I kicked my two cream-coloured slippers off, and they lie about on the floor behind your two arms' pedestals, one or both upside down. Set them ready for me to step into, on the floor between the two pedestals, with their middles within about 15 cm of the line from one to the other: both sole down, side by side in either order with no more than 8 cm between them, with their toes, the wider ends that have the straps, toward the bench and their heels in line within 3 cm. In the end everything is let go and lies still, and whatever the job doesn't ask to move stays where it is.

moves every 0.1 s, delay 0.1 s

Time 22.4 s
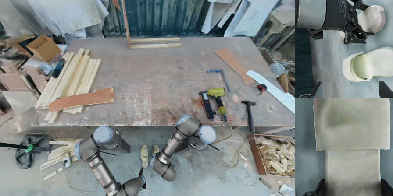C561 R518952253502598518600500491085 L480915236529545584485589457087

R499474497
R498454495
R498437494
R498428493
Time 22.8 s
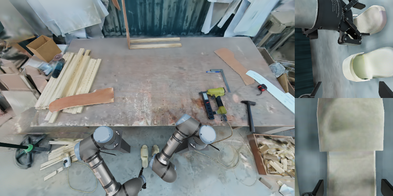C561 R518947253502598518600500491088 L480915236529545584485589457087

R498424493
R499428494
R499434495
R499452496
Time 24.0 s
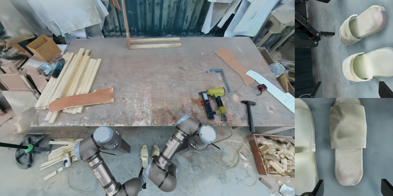C561 R518920251502598518600500491088 L480915236529545584485589457087

hold
hold
hold
hold
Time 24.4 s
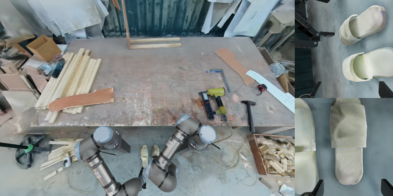C561 R518920251502598518600500491088 L480915236529545584485589457087

hold
hold
hold
hold
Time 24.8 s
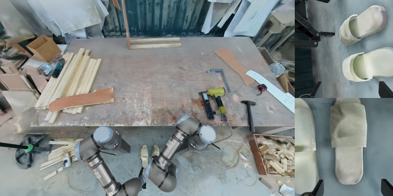C561 R517920251502598518600500491088 L480915236529545584485589457087

hold
hold
hold
hold
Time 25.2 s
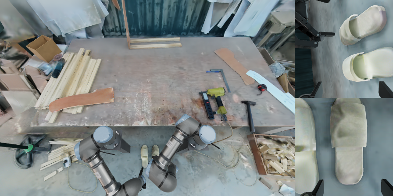C561 R517920251502598518600500491088 L480915236529545584485589457087

done
